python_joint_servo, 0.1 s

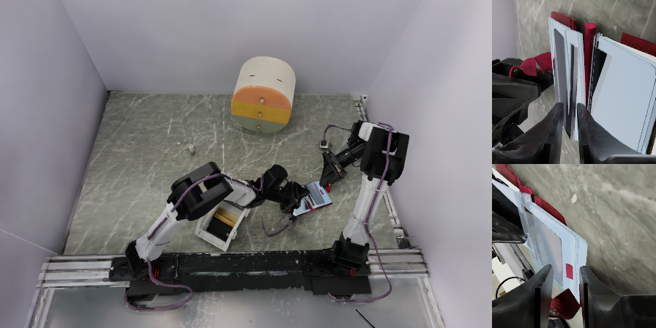R joints -17 136 93 -85 -39 -50, 289 -304 21, -26 75 -61, 19 -58 -79, 24. L joints -60 134 74 31 34 95, 242 -233 22, -11 -91 -40, -16 41 -90, 10. Camera -175 35 938, 51 -5 -86, -3 -100 4
right.servo_j([-0.297, 2.371, 1.617, -1.479, -0.689, -0.868])
right.gripper.move(0.024)
left.servo_j([-1.042, 2.337, 1.297, 0.534, 0.587, 1.664])
left.gripper.move(0.010)

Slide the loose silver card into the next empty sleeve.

left.servo_j([-1.040, 2.311, 1.316, 0.528, 0.600, 1.679])
left.gripper.move(0.024)
